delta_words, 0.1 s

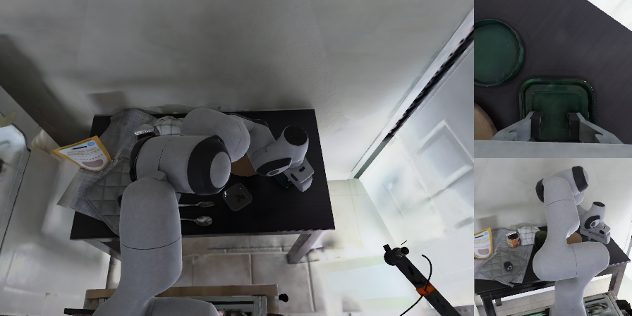R 171 1088 497, 2 100 3, 62 1 -78, 30. Camera 1105, 0 89 46, 100 0 0

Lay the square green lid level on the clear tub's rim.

R left 2 away 2 ccw 1 open 1
